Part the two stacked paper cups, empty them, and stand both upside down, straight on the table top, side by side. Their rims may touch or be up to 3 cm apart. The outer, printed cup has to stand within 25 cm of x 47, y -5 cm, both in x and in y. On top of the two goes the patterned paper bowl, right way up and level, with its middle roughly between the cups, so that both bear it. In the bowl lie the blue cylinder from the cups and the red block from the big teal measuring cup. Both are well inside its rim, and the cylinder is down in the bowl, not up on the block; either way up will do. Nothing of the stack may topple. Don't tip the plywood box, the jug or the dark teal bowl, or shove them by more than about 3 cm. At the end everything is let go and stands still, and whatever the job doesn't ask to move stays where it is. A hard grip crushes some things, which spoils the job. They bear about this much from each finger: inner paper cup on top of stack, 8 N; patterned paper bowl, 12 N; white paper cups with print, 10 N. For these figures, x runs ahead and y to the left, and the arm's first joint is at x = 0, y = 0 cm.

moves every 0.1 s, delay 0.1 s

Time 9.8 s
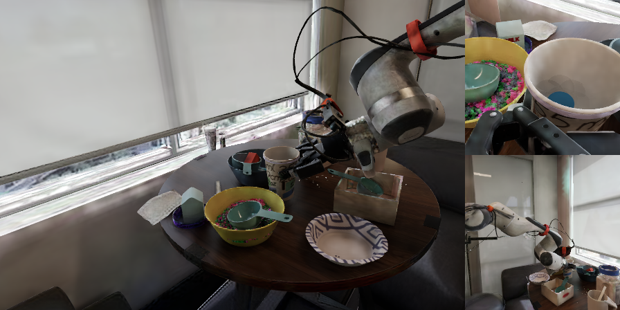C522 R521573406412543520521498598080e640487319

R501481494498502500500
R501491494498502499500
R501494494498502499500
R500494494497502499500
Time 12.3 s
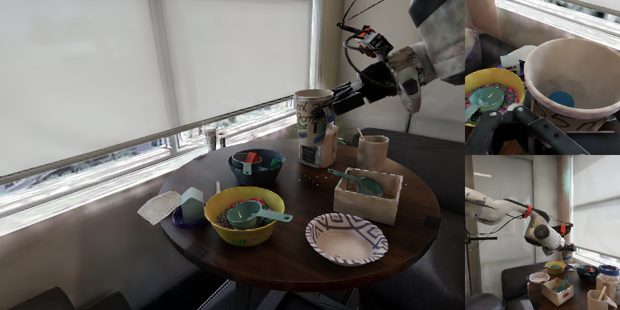C522 R541540407412543520522499598080e666483306

R544498497499497500500
R536497497
R538496497
R540496496499498502500
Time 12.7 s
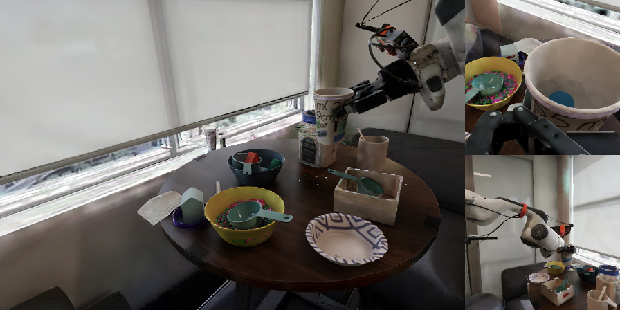C522 R552540408412544519521498598080e672483302

R545497497499497502500
R537497497499498502500
R538496497499498502500
R540496497
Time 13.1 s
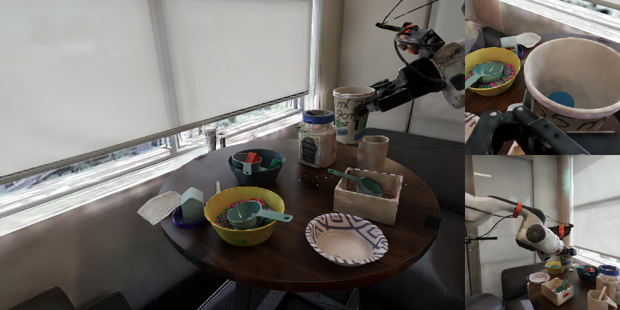C522 R564540408412543518520499598080e679485298

R544496498
R536495499
R538496499499498502500
R539497498499497502500
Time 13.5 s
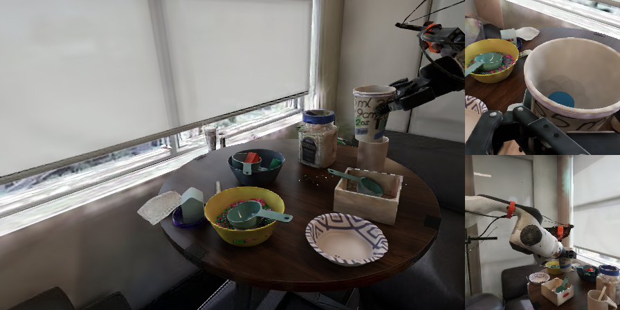C522 R575541408412543518519499598080e684486294

R545499499
R536498500
R535504500
R534511500
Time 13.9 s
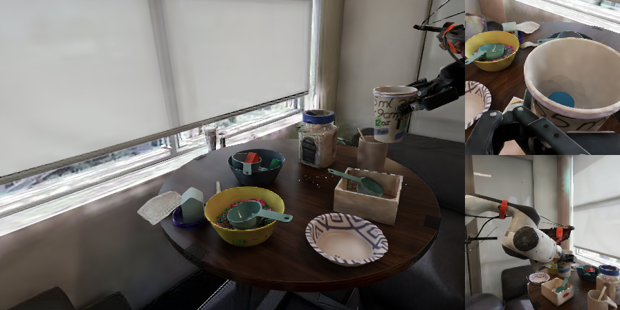C522 R588542408411543516518501598080e688488290

R538518501501498501500
R530514501502497501500
R526520502503497501500
R522525502503497501500
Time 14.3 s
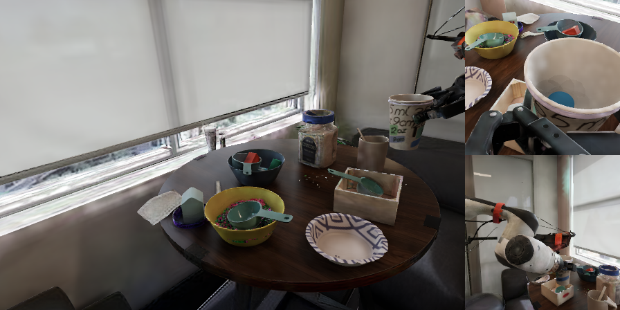C522 R597548408411544515518502598080e690489288

R522533502503497501500
R518527504503498501500
R517531506503498501500
R515534507503498501500
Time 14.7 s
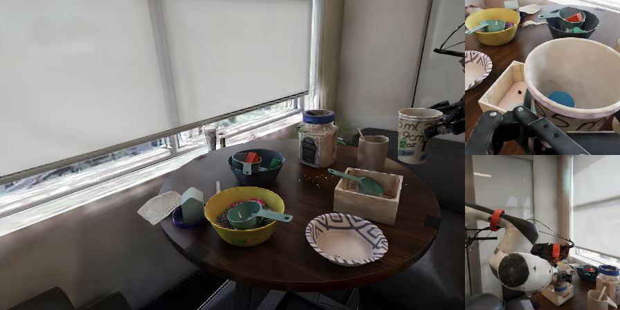C522 R602557407411544514516502599080e691489289

R515539509503498501500
R511531510502499502500
R507532511
R503534512503499502500
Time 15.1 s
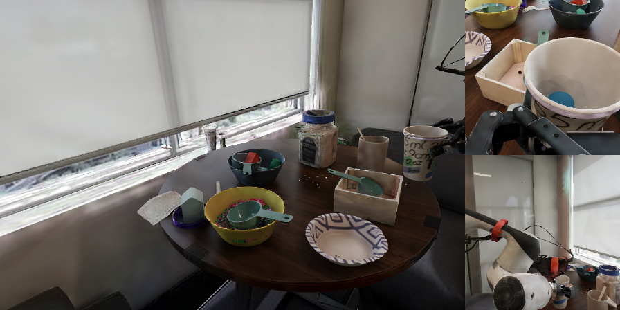C522 R607570406411544512515502599080e689488294

R501533512503500501500
R501527512503500501500
R501519513503500501500
R501512513503500501500
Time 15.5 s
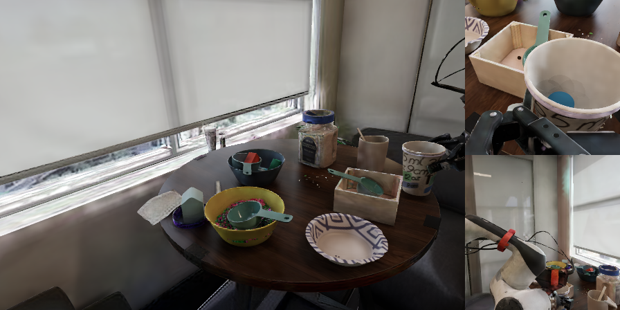C522 R607579406411544511514503599080e687487298

R501509513504500502500
R501505514504501501500
R502505514503501500500
R502505513503501500508
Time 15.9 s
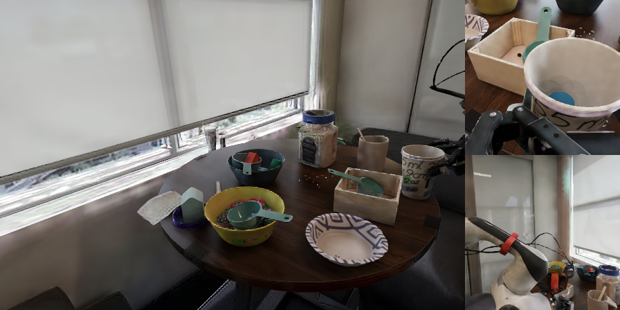C522 R607580406410542511513503599080e685486301

R502505513503501500508
R502504513503501500507
R502502514503501500500
R502499513503501500500
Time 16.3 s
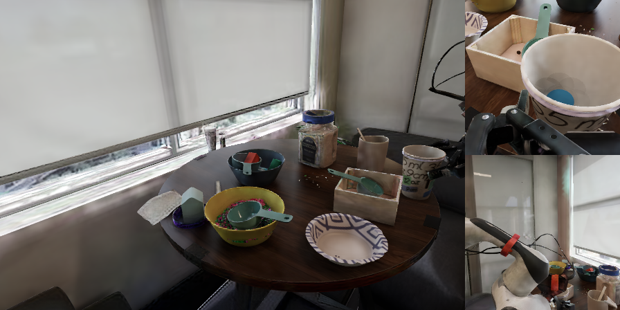C522 R607582406410543511514502599088e684486302

R501497511
R500497507
R500497504
hold
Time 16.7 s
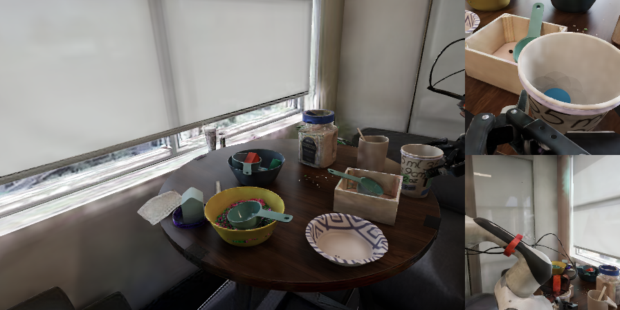C522 R607582409411543513515500599088e683486304

hold
R502500498501500506500
R503500497502500512500
R505502498502500516500
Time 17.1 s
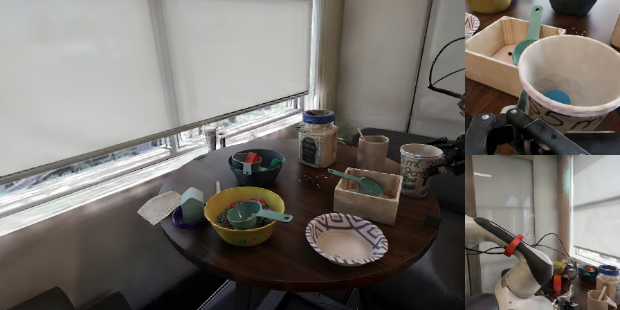C522 R607581409409540513514500599088e682486305

R506506498502500518500
R505509498502500518500
R503512499502500517500
R500514500502499516500
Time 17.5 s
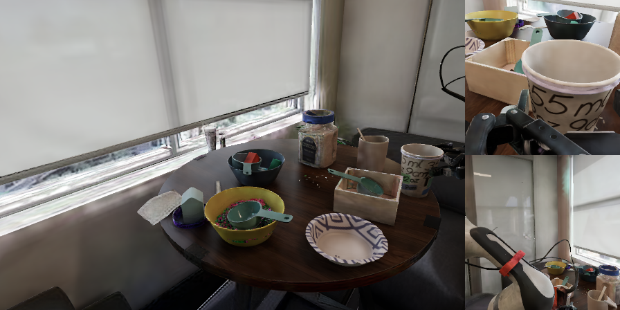C522 R609580409403519515515500599088e678485312

R498516501502499515500
R496519502502499514500
R494523502501498513500
R492524501500498511500
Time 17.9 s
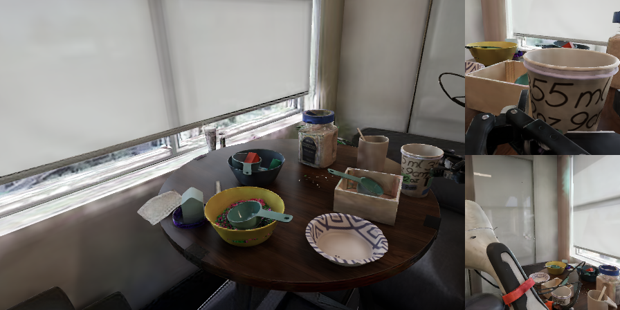C522 R609579409401497516516498599088e662487326

R491523501499498510500
R490519500499498509500
R492513499498498508500
R496509499498498505500
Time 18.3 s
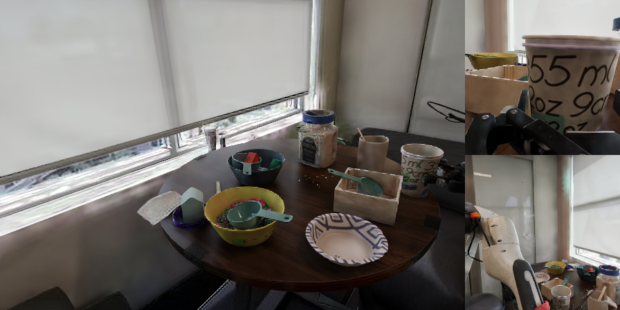C522 R607583410402486515515497599088e646494340

R498506499497499503500
R500503498497499502500
R499501498497500502500
R499501497497500502500
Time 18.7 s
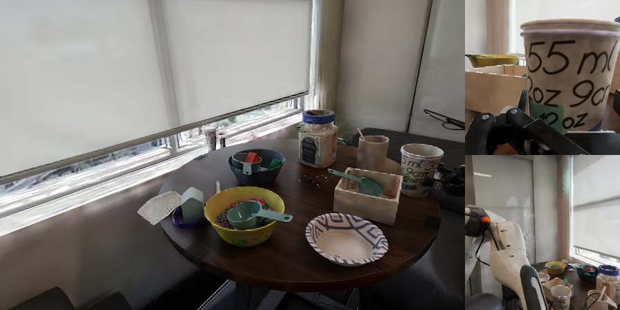C522 R606584410402484514514497599088e643497344

R499501497497500501500
R499501497
R500500497
R500500497
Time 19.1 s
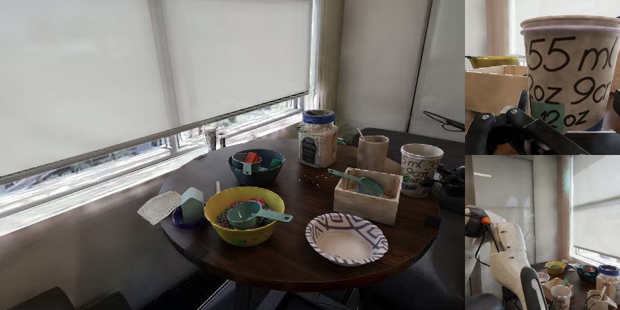C522 R606585410402483514514499599088e643497345

R500499498
R500499498
R500499498
R500499498
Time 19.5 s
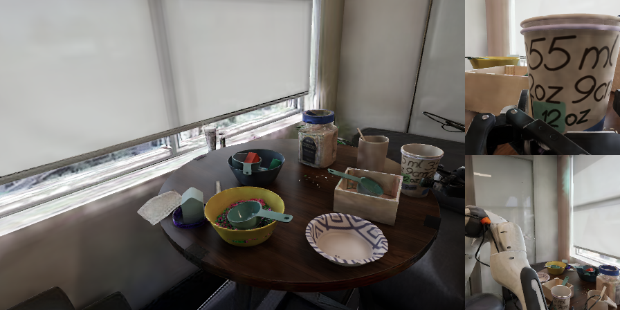C522 R606585410403483514514500599088e643497345

hold
hold
hold
hold
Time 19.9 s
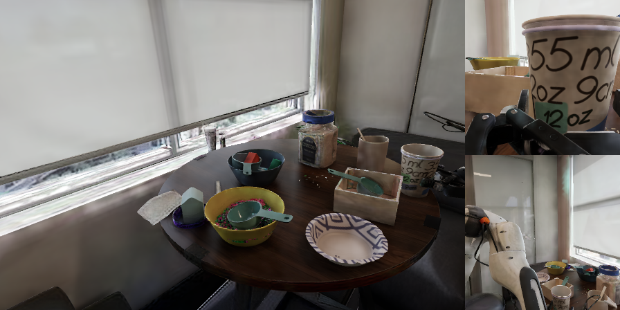C522 R606585409403483514515500599088e644497345

hold
hold
hold
hold
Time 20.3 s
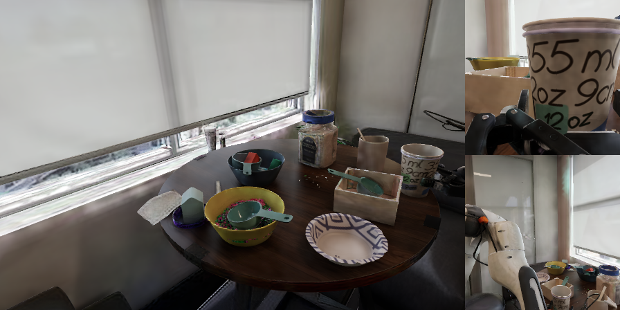C522 R606585409403483514515500599088e644496344

R500501500500500500485
R500501500500500500485
R500501500500500500487
hold
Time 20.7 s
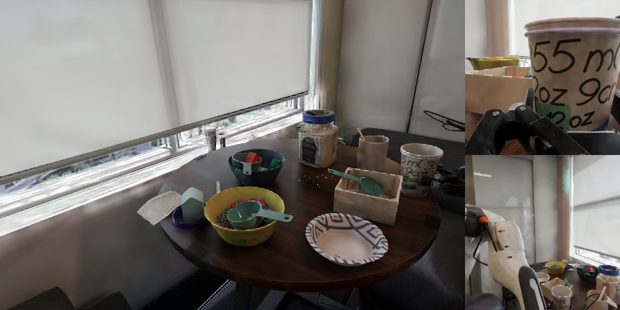C522 R606585409403483514515500599075e644496344

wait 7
R500496501
R500491501
R500473501
R500456500
R500457500
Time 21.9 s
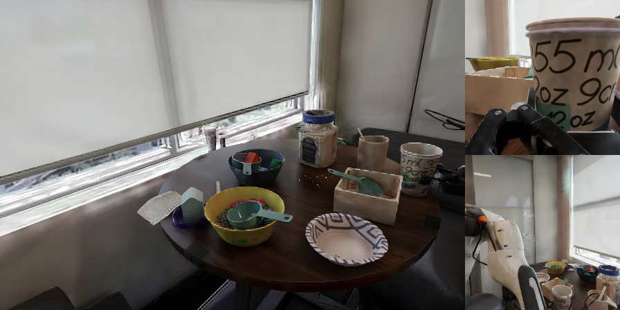C522 R606583409402484514514500599074e646495342

R500464499
R501476497
R500489496
R498495496
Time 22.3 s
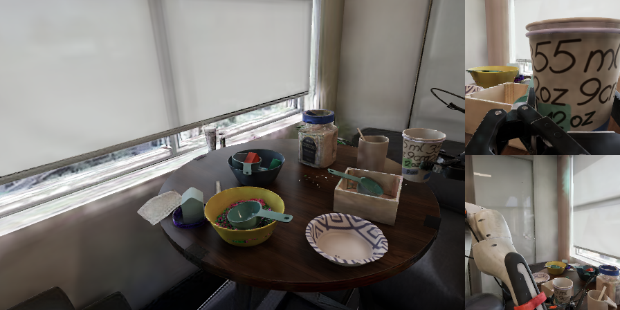C522 R606574410402483514515500599074e653490334

R498497497
R498497498
R500496500
R501496500
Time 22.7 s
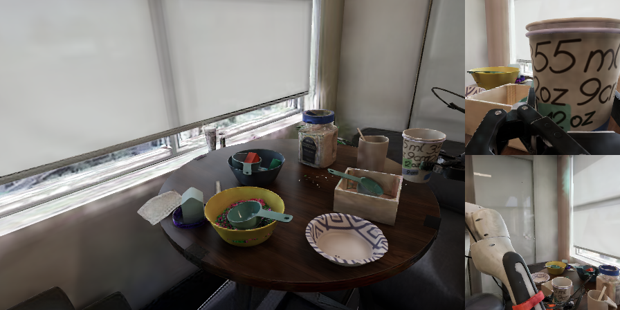C522 R605574409402483514514500599074e654489333

R501497501
R501499500
hold
hold
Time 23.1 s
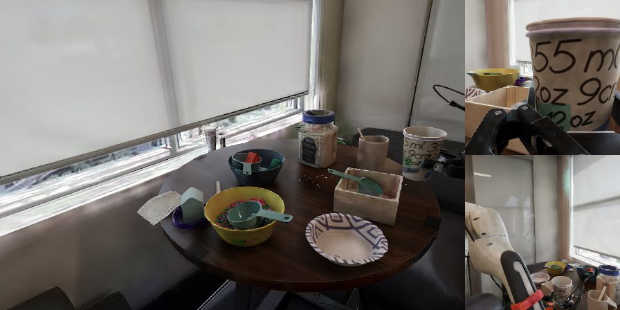C522 R606573409403483514515500599074e655489332

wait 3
R495485501503495494500
R489468501505490488500
R485450503508487484500
R483434506510486483500
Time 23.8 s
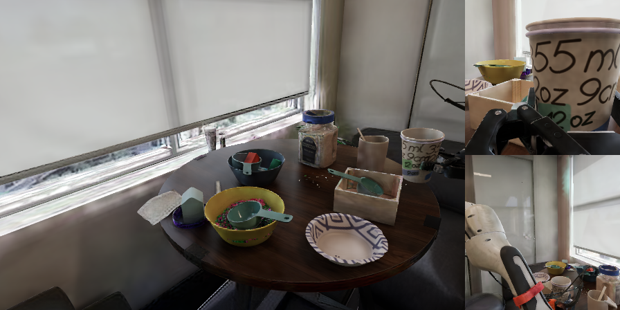C522 R604573408401491508508498600074e659487328

R481431506510486483500
R478437505510486483500
R469451503510485482500
R461465503509484480500
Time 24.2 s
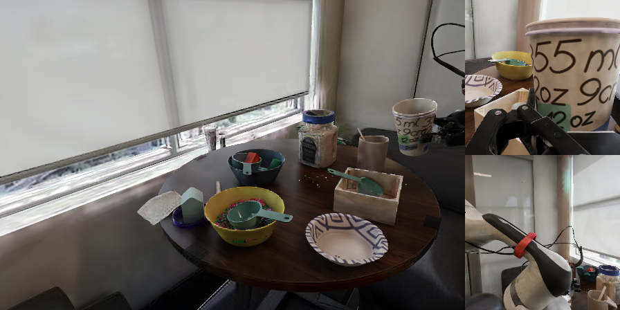C522 R599555409401509494493488599074e676485313

R452480504508484479500
R446491506508484478500
R456499506506488482500
R456506508505488482500
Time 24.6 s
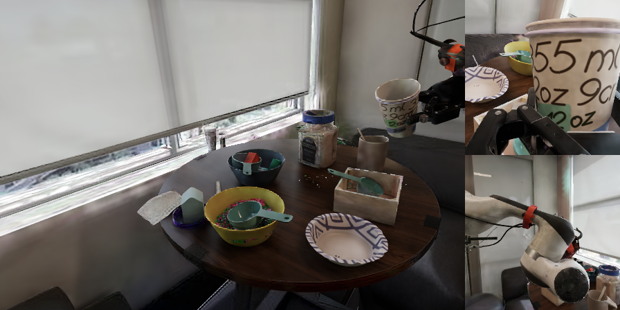C522 R588545409405527482476481595074e676485312

R455511509505488482500
R460512509504489484500
R454512509504488482500
R450513508505487481500
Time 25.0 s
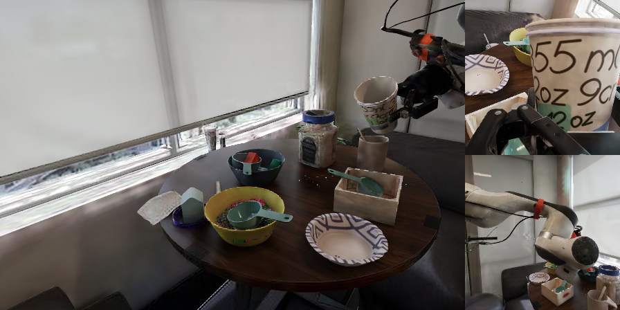C522 R578545410412541475465479591074e669484315

R454512506504488483500
R451514506504486482500
R449516505504485480500
R458517504502487483500
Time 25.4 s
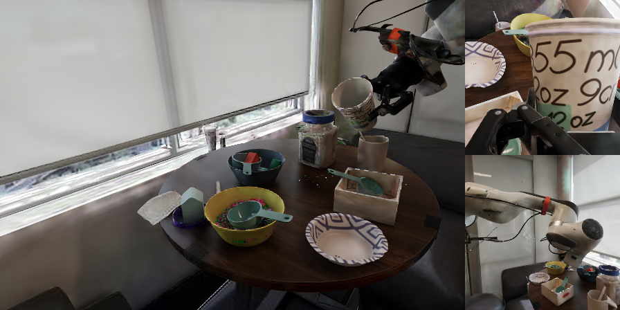C522 R566545412421554471454479586074e659485320

R456523503503486481500
R455529503503484479500
R456537502504482476500
R455543502505481474500
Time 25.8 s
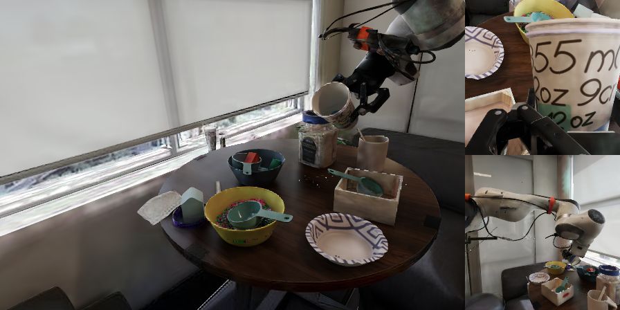C522 R556546414434567468442481579074e647487325

R459554502505481474500
R464561502505482474500
R475553501502486480500
R481555499501486480500
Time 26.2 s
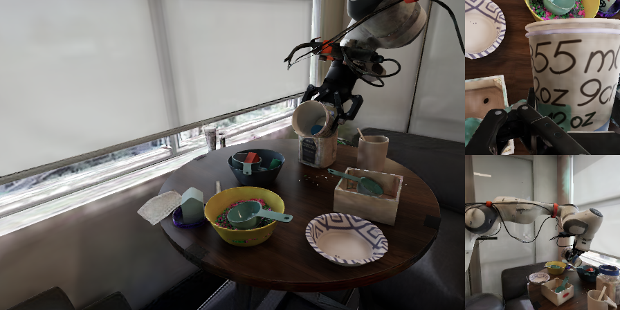C522 R546556415454582467428488569074e633493331

R486556498501486480500
R489551496501487482500
R487555495501486482500
R487559494501485481500
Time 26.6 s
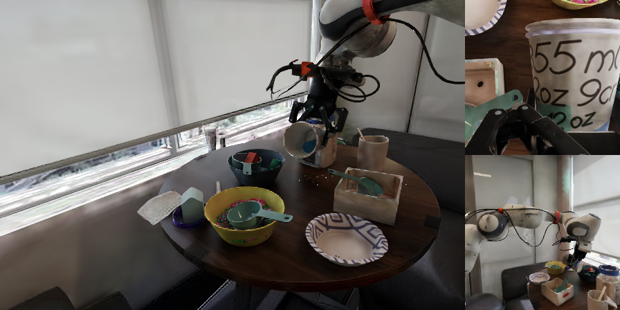C522 R542566416470590468421495561074e623500334

R489556493500486483500
R493549495505489483500
R498541497509492483500
R501534499513494483500
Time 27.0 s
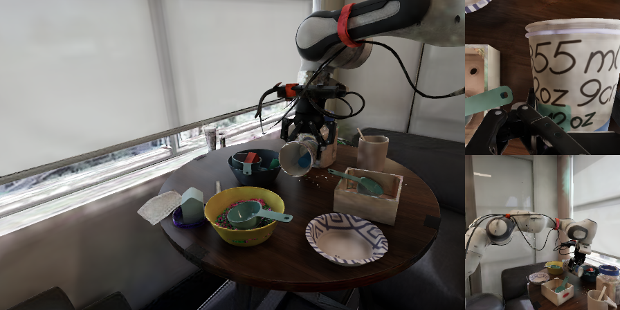C522 R540576417486595473416503555074e616505335

R502530499515497484500
R505531498515498484500
R507534496515499484500
R507531490515499484500
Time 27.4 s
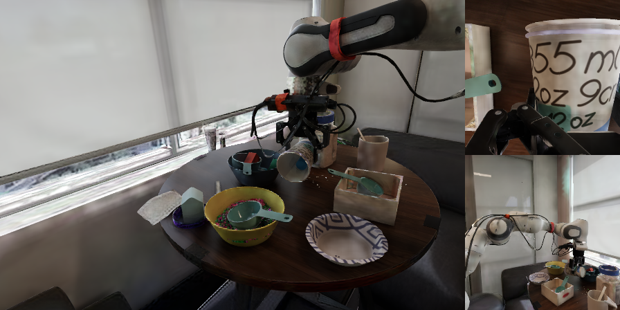C522 R540579421499600492416504554074e613505330

R505526484515499484500
R503521478512499486500
R502517475509499488500
R503516477506499490500
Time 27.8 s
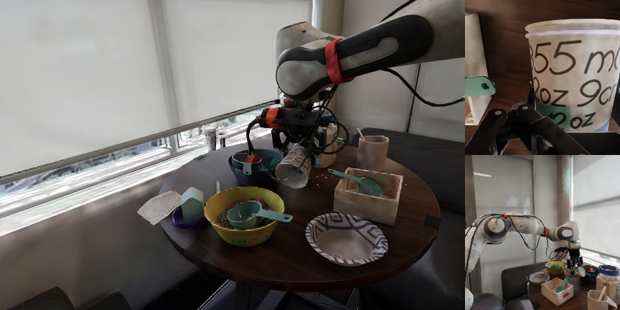C522 R539581421512599511416504555074e610504323

R505516480504499491500
R506515481505500490500
R505514481507500489500
R505515481504499491500
